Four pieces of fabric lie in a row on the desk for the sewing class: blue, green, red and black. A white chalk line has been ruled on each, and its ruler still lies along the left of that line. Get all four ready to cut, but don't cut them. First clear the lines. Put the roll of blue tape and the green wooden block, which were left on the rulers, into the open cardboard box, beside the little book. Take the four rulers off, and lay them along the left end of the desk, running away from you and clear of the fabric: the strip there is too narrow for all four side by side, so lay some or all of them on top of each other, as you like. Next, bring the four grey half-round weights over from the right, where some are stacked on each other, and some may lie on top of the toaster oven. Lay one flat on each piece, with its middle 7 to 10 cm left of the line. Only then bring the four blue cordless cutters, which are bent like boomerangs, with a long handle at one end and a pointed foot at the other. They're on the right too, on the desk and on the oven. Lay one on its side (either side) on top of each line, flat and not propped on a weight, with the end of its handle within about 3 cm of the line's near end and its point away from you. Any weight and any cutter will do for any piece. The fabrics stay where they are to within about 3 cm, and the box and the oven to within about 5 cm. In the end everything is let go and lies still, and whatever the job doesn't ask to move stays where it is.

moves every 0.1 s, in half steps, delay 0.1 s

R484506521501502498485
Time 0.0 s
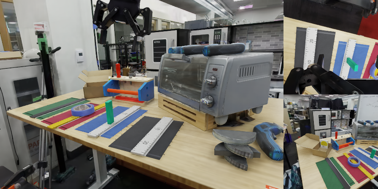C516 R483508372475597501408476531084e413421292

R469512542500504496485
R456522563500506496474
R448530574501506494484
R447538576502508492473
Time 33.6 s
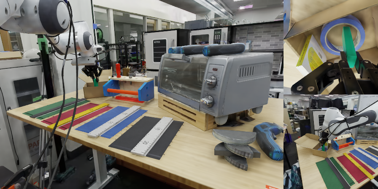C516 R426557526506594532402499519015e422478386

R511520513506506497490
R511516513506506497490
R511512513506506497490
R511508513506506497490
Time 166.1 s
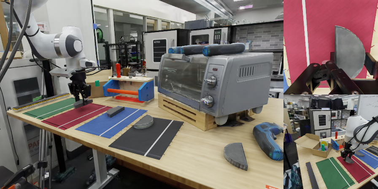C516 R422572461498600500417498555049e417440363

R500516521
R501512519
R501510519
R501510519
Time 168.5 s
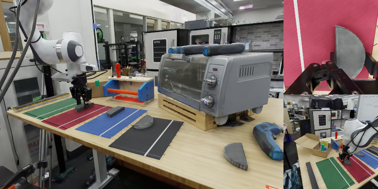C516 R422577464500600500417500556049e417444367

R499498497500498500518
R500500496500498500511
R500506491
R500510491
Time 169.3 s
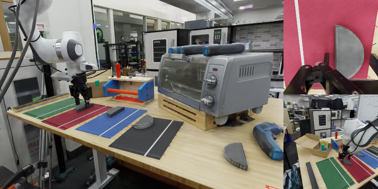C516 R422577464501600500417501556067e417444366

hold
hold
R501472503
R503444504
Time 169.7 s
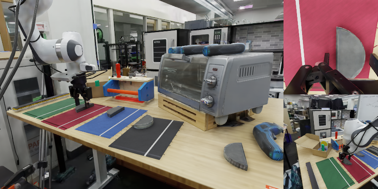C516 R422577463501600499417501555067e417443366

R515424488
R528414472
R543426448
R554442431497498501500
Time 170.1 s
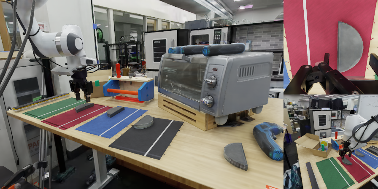C516 R424570464501600501417500555067e417441363

R561464419496498503504
R565476414
R565484414498496504500
R561488419
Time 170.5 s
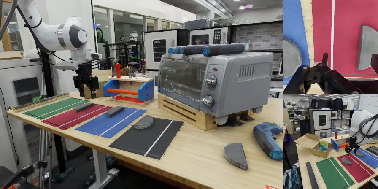C516 R434564454501600499416501554072e419434355

R559490422
R559492427504498502500
R558492429
R559492431505496503500
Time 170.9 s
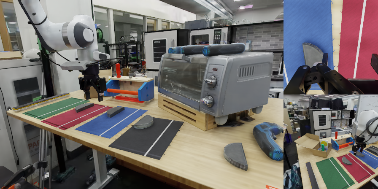C516 R445564442501600497415502553072e422431349

R560492432505496503500
R560490432505496503500
R562490433
R561490435505498503500
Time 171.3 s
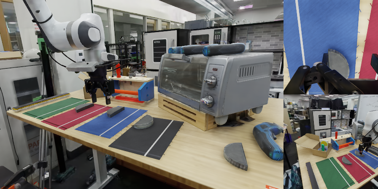C516 R455565432501600497414502551072e424428344

R561490435505498503500
R560490437505498503500
R560490437506498501500
R559490439506498501500
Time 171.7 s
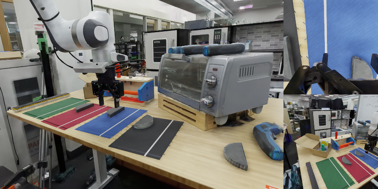C516 R465565421500600497413502549072e426426339

R560490437506496501500
R562490438506496501500
R564490439506496501500
R566490440506498501500
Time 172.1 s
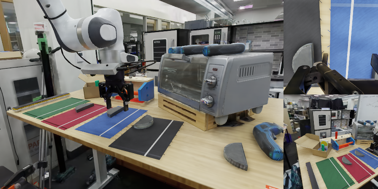C516 R475565411500600497412501547072e428425335

R566490440506498501500
R566490442507498499500
R566492442507498499500
R566492442505496498500
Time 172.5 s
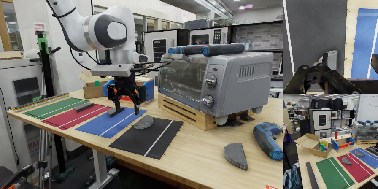C516 R485565400499600497411501546072e430424331

R566492442505496498500
R568492443505496498500
R571492442505496498500
R571492442505498498500
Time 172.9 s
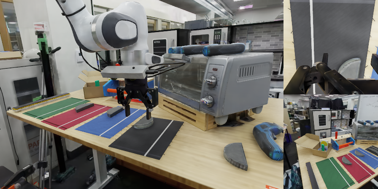C516 R495565391499600497410501543072e432424329

R573494443505498498500
R572496445507498499500
R575496447507498499500
R577498448505498498500
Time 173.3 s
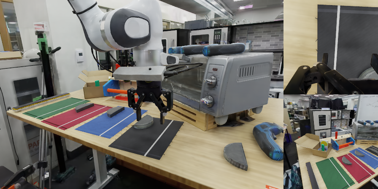C516 R504565380499600497409500542072e434424327

R581500450
R586502452504498497500
R591504455
R593506456504498497500
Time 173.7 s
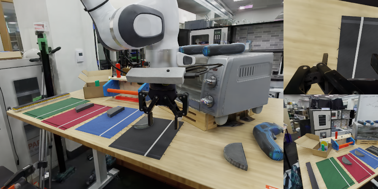C516 R514565370499600498408500540072e436424326

R597506458
R600506460503498499500
R603506464
R604506466503498499500
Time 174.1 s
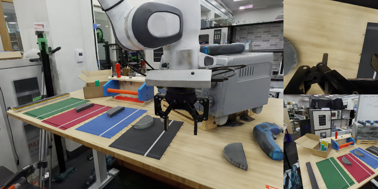C516 R525565362500600499408500539072e440426327

R605506472
R607506477501498503500
R582506491
R579506501
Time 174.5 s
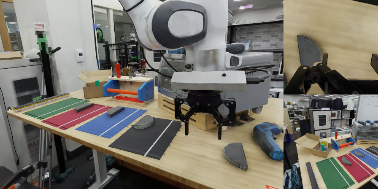C516 R538565356501600500407501537072e446429330

R572508509
R571506510502500501500
R558506510
R551508511
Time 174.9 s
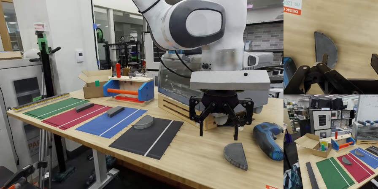C516 R546565354501600499407502537072e451432333

R544510512
R541510512
R538510513504500505500
R536510512504500505500
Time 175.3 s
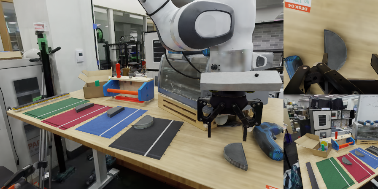C516 R551566354502600498407502536072e454434335

R536508514505500503500
R536508514
R533508515
R526508516504500505500
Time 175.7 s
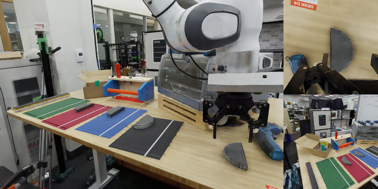C516 R554567353502600498407502536072e456436336

R521506516504500505500
R517506516505502503500
R514504516505502503500
R512504515505502503500
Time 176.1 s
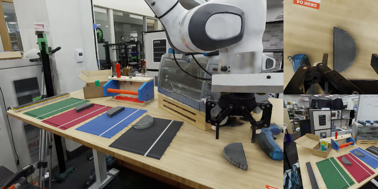C516 R556567354501600498407502536072e457437337

R511502513
R510502507
R505502503
hold
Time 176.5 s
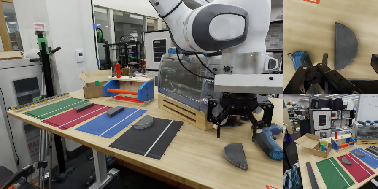C516 R557568355500600500407500536072e459438337

hold
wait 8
R496514498
R496528495
R496538495
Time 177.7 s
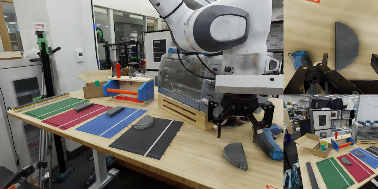C516 R557568355500600500407500536072e459439337

R497542494500498500500
R501540494
R506534497
R508530497
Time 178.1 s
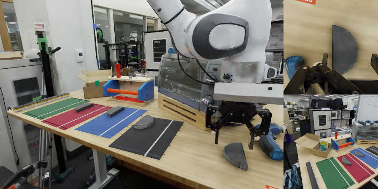C516 R556573355497600500407498536072e461440338

R510528498501500494500
R510526498501500494500
R510524498501500494500
R508522497
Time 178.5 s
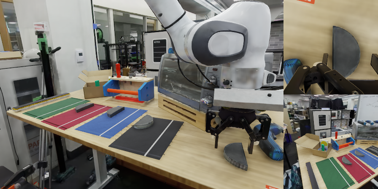C516 R556576355498600500407498535072e462442339

R508518497
R508514497
R508510497
R508508497
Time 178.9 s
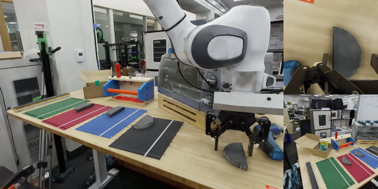C516 R556577355498600500407498535072e463442339

R508508497
R505508498
R501506498
hold
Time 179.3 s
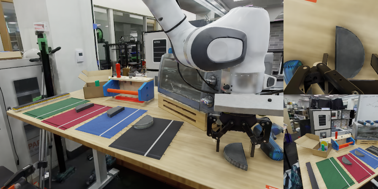C516 R557578355500600500407500536072e463443339

hold
hold
hold
hold
R500498500500500500460
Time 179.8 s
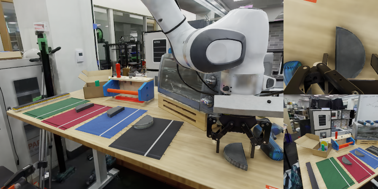C516 R557579355500600500407500535072e463443339

R500498500500500500460
R500498500500500500460
R500498500500500500460
R500498500500500500460
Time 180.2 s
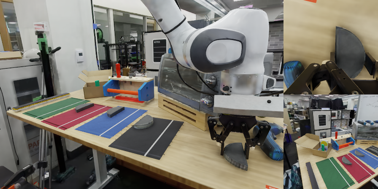C516 R557579355500600500407500535049e463443339

R500498500500500500460
R500498500500500500460
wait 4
R500480500
R500464500
R485440503
R470418505
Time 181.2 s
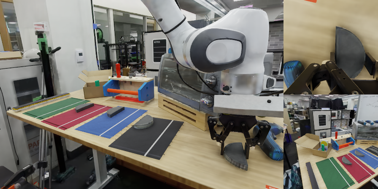C516 R557578355500600500407500535050e463442339

R440418507
R414426509
R395446511496506503490
R385462512496506503490
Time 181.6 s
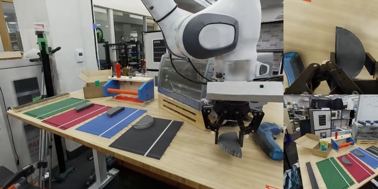C516 R552570357501600501406500534050e457437336

R386472515496506503490
R394478517498506499490
R402480523497508496490
R408478529497508496490
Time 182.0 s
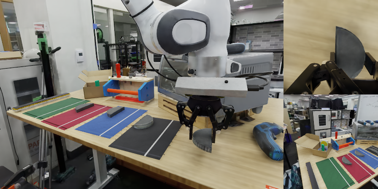C516 R535569360498600500406498535050e448431333

R412478535497508496490
R416476540500508496490
R420476544500508496490
R420478549500506496490
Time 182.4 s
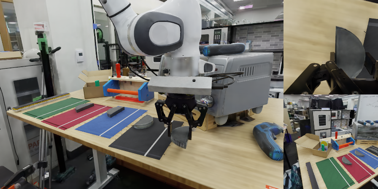C516 R522569366498600499407498536050e442427330

R424478555500506496490
R425478558500506496490
R427478561500508496490
R430480560500508496490
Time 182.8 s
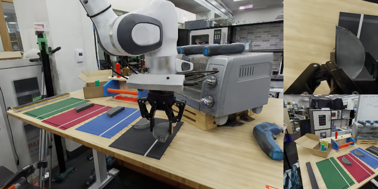C516 R510569374498600499407498537050e437425329

R433480562500508496490
R433480562500508496490
R435480563500508496490
R435480563500508496490
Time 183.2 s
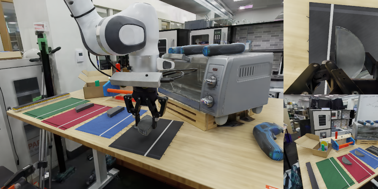C516 R498568384498600499408498539050e433424329

R435482563500508496490
R435482563500508496490
R435482563500508496490
R434482565500508496490
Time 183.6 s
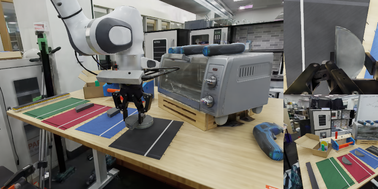C516 R488568394498600499408498540050e431424330

R434480565500508496490
R435480568500508496490
R441480566500508496490
R444480568500508496490
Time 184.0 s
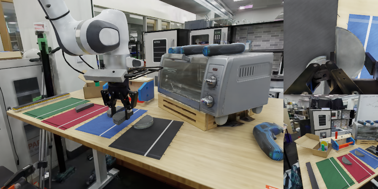C516 R476568403498600499409498542050e428424331

R445480571500508496490
R446480573499508497490
R444484577497508496490
R441486578497508496490
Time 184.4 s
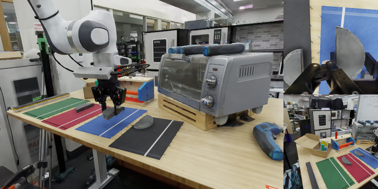C516 R465566412498600501410498543050e426424333

R442490576495508497490
R440492575495508497490
R440492575492508498490
R447492571492508498490
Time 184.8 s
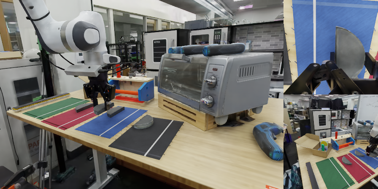C516 R455565422499600502410498544050e424425336

R446492573493508496490
R448492574495508497490
R443492574495508497490
R442492576493508496490
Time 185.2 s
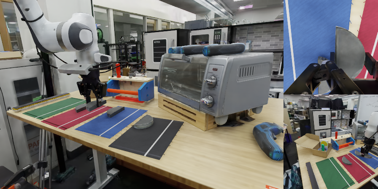C516 R445565431498600502411498546050e422427341

R439492577493508496490
R439494578493508496490
R440494579493508496490
R440494579493508496490
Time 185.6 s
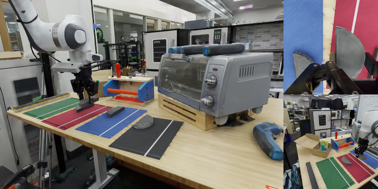C516 R434564441498600502412497547050e420429346

R440494579493508496490
R440494579494508495490
R440496579494508495490
R440496579494508495490
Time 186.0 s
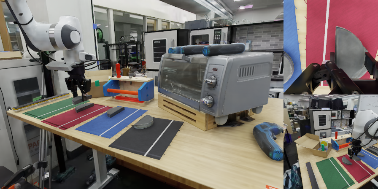C516 R424563451497600502412497548050e418432352

R440496579494508495490
R440496579494508495490
R440496579494508495490
R440496579495508493490
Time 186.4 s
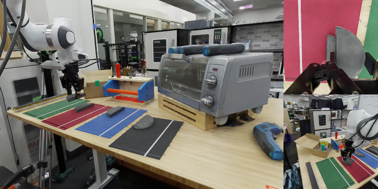C516 R413563461497600502413496549050e415436358

R439496581495508493490
R439496581495506493490
R438498580495506493490
R439500581495508493490
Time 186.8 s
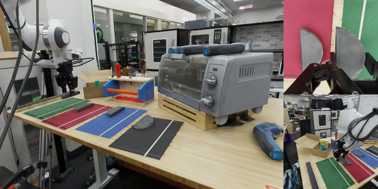C516 R404563470497600502413496550050e413441363

R439506581495508493490
R439510581495508493490
R439518581495508493490
R443524579496508491490
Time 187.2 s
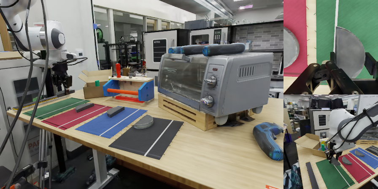C516 R392563481496600502414496551050e409449371

R461522561496506491490
R471532550496506491490
R481536540496506491490
R486536536496508491490
